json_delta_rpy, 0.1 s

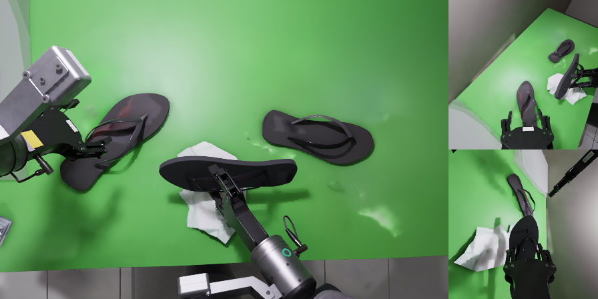R 254 -4 104, 66 46 -59, 66 2 75, 59. L 357 199 151, 28 -36 -89, -79 -62 0, 70. Camera 302 32 689, 2 -9 -100, -1 -100 9

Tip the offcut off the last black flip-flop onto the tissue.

{"right": {"position": {"x": -0.9, "y": 0.4, "z": -0.6}, "grip": 0.26}}
